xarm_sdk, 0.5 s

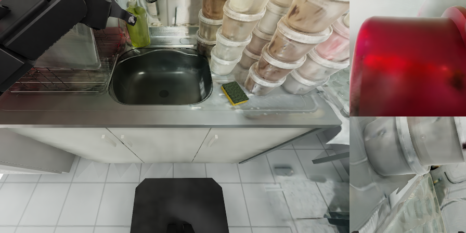R 374 -506 101, 95 24 -21, 27 -28 92, 58. L 733 254 244, 94 32 -12, -28 53 -80, 58. Base. Camera 219 25 398, 49 0 -87, -1 -100 0
right.set_servo_cartesian([374.3, -506.5, 100.9, 102.8, -19.3, 99.8])
right.set_gripper_position(495)
left.set_servo_cartesian([732.7, 254.3, 244.3, -98.5, 36.0, -76.5])
left.set_gripper_position(496)
base.move(0.0, 0.0, 0.0)

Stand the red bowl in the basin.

right.set_servo_cartesian([374.5, -506.7, 101.0, 102.9, -19.2, 99.8])
right.set_gripper_position(508)
left.set_servo_cartesian([739.1, 206.7, 303.5, -98.8, 35.7, -78.6])
left.set_gripper_position(148)
